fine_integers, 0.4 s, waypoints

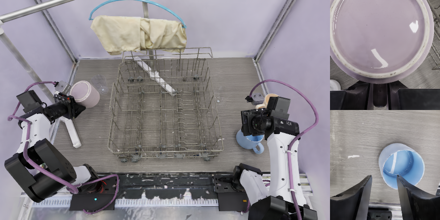R 203 -354 138, 55 2 -84, 12 -99 6, 44. L 312 377 157, 76 -45 -47, -47 -88 10, 16. Camera -112 -6 856, 50 1 -87, -1 -100 -1
20337,-35420,13789,29809,2080,8902,4359,31244,37713,15742,23897,-5230,13882,1599

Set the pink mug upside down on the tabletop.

19898,-35463,12916,30005,1967,8412,4416,29650,38327,9942,24810,-6931,12109,0
